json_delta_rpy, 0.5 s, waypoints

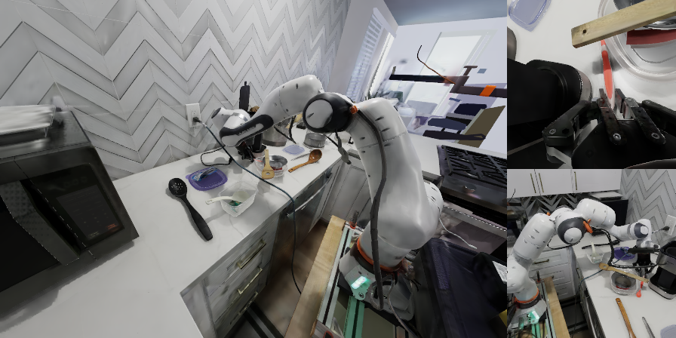R 647 -203 21, -28 -52 -81, -46 81 -36, 21. Camera 160 493 480, 48 -70 -53, -80 -59 6

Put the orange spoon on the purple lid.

{"arm": {"position": {"x": -6.9, "y": -0.3, "z": -0.4}, "rotation": {"roll": -0.3, "pitch": -0.4, "yaw": -0.5}, "grip": 0.25}}
